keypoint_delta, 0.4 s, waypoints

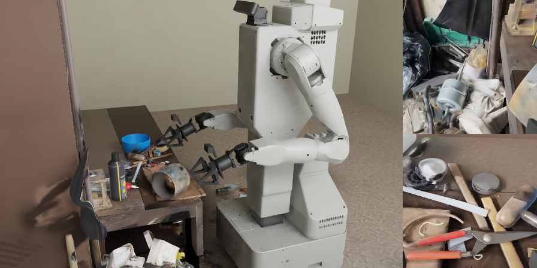R -170 771 2005, -86 40 -32, -34 2 94, 89. L -19 745 1553, -88 35 -31, -34 -1 94, 90. Camera 882, 0 34 94, 100 0 0

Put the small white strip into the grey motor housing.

R526501489503504524521504435 L501502499
